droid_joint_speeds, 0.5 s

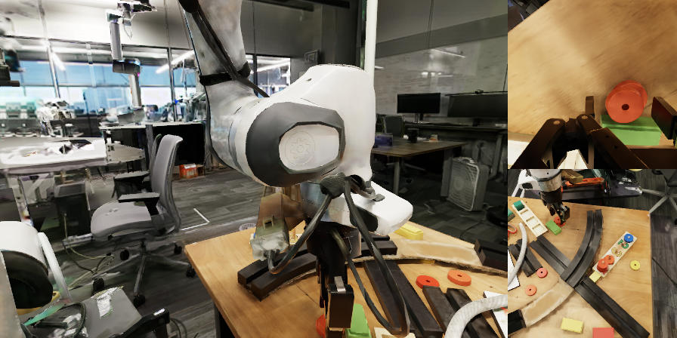R joints 1 7 -11 -158 5 166 30, 381 -80 30, -1 0 -100, 71 70 0, 55. Camera 83 -277 338, 62 75 -23, 77 -64 -3

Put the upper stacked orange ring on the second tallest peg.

[-0.01, 0.00, 0.01, 0.00, 0.00, 0.00, 0.00, 0.33]
